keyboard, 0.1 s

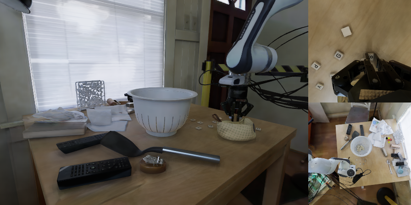R 363 262 767, 1 100 0, 97 -1 -26, 17. Camera 275, 0 23 97, 100 -1 0

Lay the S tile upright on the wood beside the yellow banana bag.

> x17
